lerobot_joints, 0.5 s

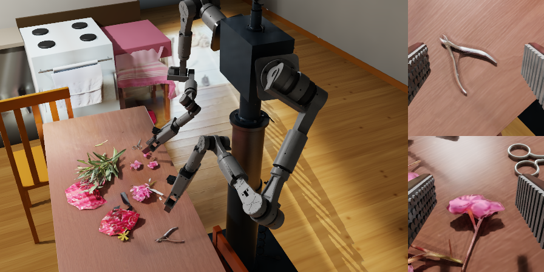R joints -89 93 35 -106 -40 98 96, 366 -296 50, 62 -37 -69, -51 -86 0, 57. L joints 51 67 -28 -120 -33 77 -47, 400 217 158, 27 -26 -92, -70 -72 0, 65. Torso joints 309. Base. Camera 713 1366 1261, -29 -77 -56, -94 35 0
{"right_j1.pos": -89.1, "right_j2.pos": 93.4, "right_j3.pos": 35.4, "right_j4.pos": -105.6, "right_j5.pos": -40.3, "right_j6.pos": 97.8, "right_j7.pos": 95.9, "right_grip.pos": 71, "left_j1.pos": 51.1, "left_j2.pos": 66.5, "left_j3.pos": -27.8, "left_j4.pos": -119.8, "left_j5.pos": -32.7, "left_j6.pos": 77.3, "left_j7.pos": -47.0, "left_grip.pos": 81, "t1.pos": 309.1, "forward.pos": 0.0, "left.pos": 0.0, "turn_left.pos": 0.0}

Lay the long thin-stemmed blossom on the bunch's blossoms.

{"right_j1.pos": -89.1, "right_j2.pos": 93.4, "right_j3.pos": 35.6, "right_j4.pos": -101.9, "right_j5.pos": -40.1, "right_j6.pos": 94.1, "right_j7.pos": 98.0, "right_grip.pos": 74, "left_j1.pos": 51.1, "left_j2.pos": 66.5, "left_j3.pos": -27.8, "left_j4.pos": -119.8, "left_j5.pos": -32.7, "left_j6.pos": 77.3, "left_j7.pos": -47.0, "left_grip.pos": 82, "t1.pos": 309.1, "forward.pos": 0.0, "left.pos": 0.0, "turn_left.pos": 0.0}
